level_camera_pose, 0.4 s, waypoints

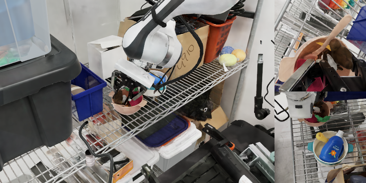R -66 581 800, -44 89 -4, -86 -41 31, 43. Camera 636, 0 56 83, 100 0 0
R484645450456589496414459531043

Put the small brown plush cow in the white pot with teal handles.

R485636450456589496414459531003
